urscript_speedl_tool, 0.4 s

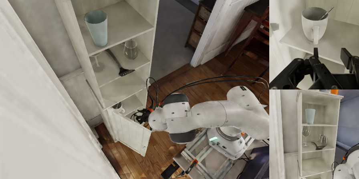R 18 1252 564, -71 47 52, 58 -2 81, 46. Camera 1396, 0 85 53, 100 0 0

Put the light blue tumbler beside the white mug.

speedl(in_tool([0.104, 0.026, -0.131, -0.07, -0.02, 0.04]), a=5)
rq_move(121)
